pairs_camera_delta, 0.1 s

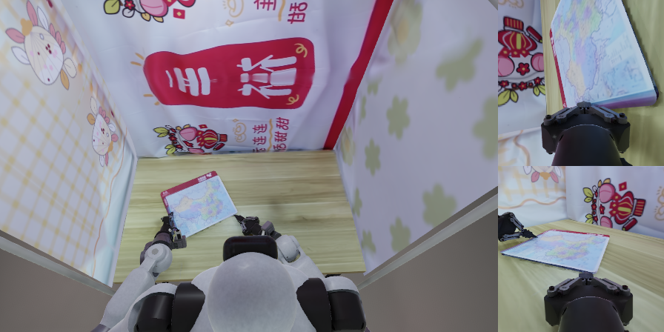R -61 220 1284, -68 -32 66, 68 -62 40, 0. L -342 209 1290, -8 -39 92, 6 92 39, 0. Camera 1203, 0 -55 -84

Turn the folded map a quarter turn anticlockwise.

R: position x=-1 y=-28 z=+17 rotation rx=+0.1 ry=+0.3 rz=+0.0 | L: position x=+0 y=+2 z=+1 rotation rx=-0.5 ry=+0.0 rz=+0.3
